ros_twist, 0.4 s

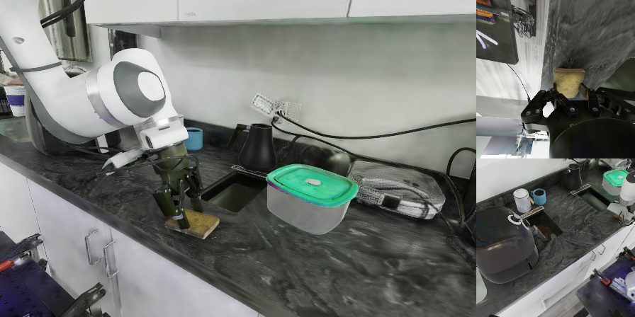R 353 -255 29, 7 -37 -93, 98 19 -1, 60. Camera 6 -535 336, 83 43 -35, 48 -87 8

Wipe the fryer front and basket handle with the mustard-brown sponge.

twist: {linear: {x: -0.001, y: -0.002, z: -0.015}, angular: {x: 0.00, y: 0.00, z: 0.00}}
gripper: {position: 0.020}
